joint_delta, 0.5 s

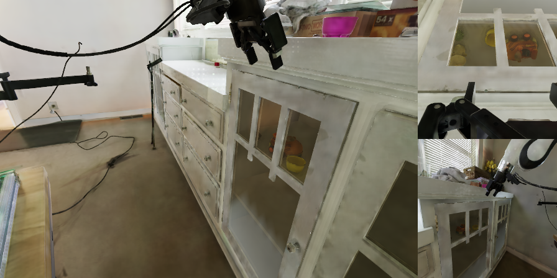R joints -23 -1 17 -136 -18 166 24, 614 -58 -58, 48 -11 -87, 24 97 0, 88. Camera 216 -380 -4, 53 72 -44, 81 -59 1

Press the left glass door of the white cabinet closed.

done
